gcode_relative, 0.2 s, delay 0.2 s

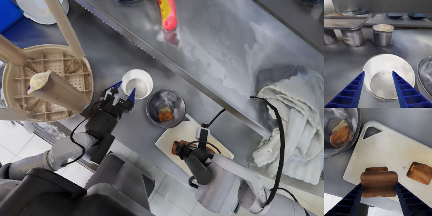R 301 -71 111, 27 8 -96, 33 -94 2, 65. L 363 282 121, 96 14 -26, 14 -99 0, 58. Camera 213 147 760, 24 -5 -97, 56 -81 18

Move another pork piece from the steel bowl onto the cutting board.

T1 G91 G1 X-5.5 Y-14.8 Z-2.9 A-0.1 B1.0 C-2.5 S62.9
T2 G91 G1 X0.0 Y0.0 Z0.0 A0.0 B0.0 C0.0 S58.9
